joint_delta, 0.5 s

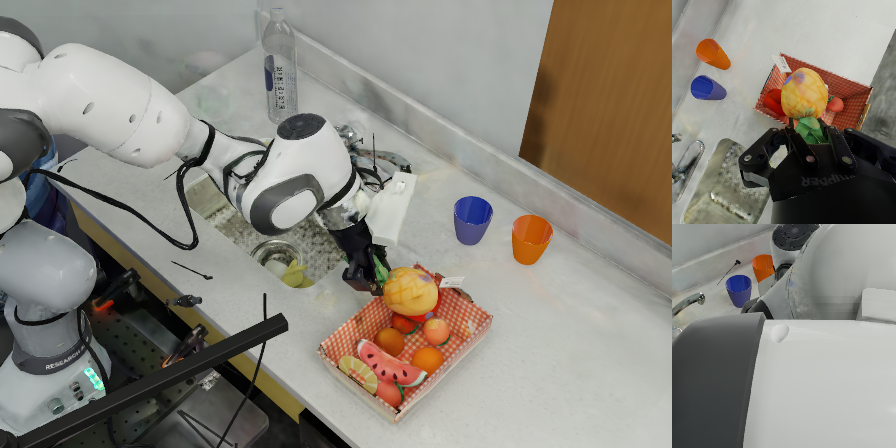R joints 13 -6 -55 -142 -31 156 -130, 410 -366 183, 19 -33 -92, -91 -40 -4, 43. Camera -265 -872 1288, 49 44 -75, 67 -74 0

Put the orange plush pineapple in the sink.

R535439650491541387740460
